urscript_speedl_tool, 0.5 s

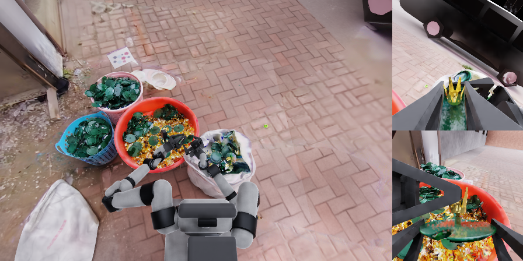R -43 1127 539, -61 8 78, 78 -11 62, 76. L -67 1097 550, 82 -14 55, 42 -51 -75, 24. Camera 1755, 0 88 47, 100 -1 0

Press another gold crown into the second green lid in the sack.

speedl(in_tool([-0.002, 0.000, 0.000, 0.00, 0.00, 0.00]), a=5) # right
rq_move(66) # right
speedl(in_tool([-0.017, 0.001, 0.001, 0.00, 0.01, 0.00]), a=5) # left
rq_move(232) # left
